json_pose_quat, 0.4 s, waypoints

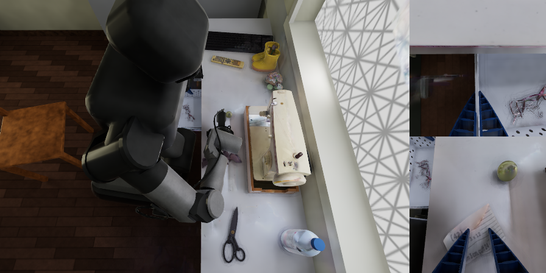R 201 103 14, -7 51 -86, 99 16 1, 30. L 4 380 -67, 43 -2 -90, 15 -98 9, 3. Camera 194 -336 980, -6 39 -92, 99 15 0
{"right": {"position": [0.201, 0.103, 0.014], "rotation": [0.200, -0.626, -0.733, -0.176], "gripper": 0.030}, "left": {"position": [0.004, 0.380, -0.067], "rotation": [0.030, 0.971, 0.085, 0.221], "gripper": 0.003}}

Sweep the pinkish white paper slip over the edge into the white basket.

{"right": {"position": [0.193, 0.124, 0.012], "rotation": [0.213, -0.619, -0.734, -0.181]}, "left": {"position": [0.004, 0.379, -0.067], "gripper": 0.000}}
